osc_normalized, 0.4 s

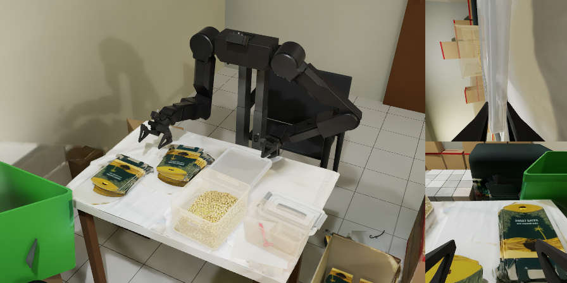R 445 -237 169, 93 -1 -37, -1 -100 1, 99. L 182 188 68, 96 -13 -25, -24 3 -97, 21. Camera 1718 748 1263, -73 -39 -56, -47 88 0

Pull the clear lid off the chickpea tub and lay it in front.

[0.000, 0.000, 0.000, 0.000, 0.000, 0.000, -0.98, 0.000, 0.004, -0.082, 0.008, 0.022, 0.003, 1.00]
